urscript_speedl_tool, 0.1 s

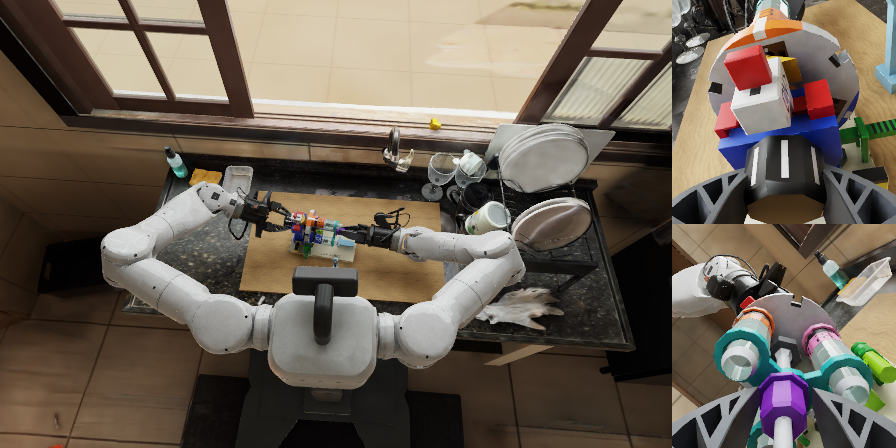R 34 1098 552, -98 -1 18, 12 72 68, 30. L -140 1094 586, 86 51 -3, -19 26 -95, 40. Camera 1209, 1 88 47, 100 -1 0

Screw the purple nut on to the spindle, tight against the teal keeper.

speedl(in_tool([0.000, 0.000, 0.000, 0.01, -0.05, -0.22]), a=5) # right
rq_move(255) # right
speedl(in_tool([0.000, 0.000, 0.000, 0.00, 0.00, 0.00]), a=5) # left
rq_move(255) # left
